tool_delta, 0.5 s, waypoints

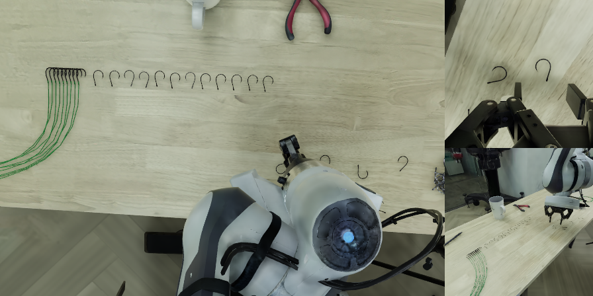R 116 720 -143, 0 100 -1, -40 1 92, 54. Camera 751, -2 99 -15, 100 2 0

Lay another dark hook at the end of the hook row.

R509448500499501459501
